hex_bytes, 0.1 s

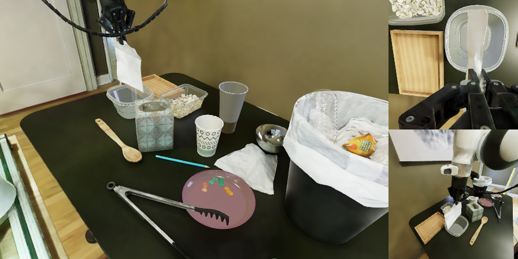R -233 224 845, 13 99 11, -71 17 -69, 9. Camera 504, 3 57 82, 100 -5 0

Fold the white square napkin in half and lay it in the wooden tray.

7AD78F82D8167FE7F9FFF
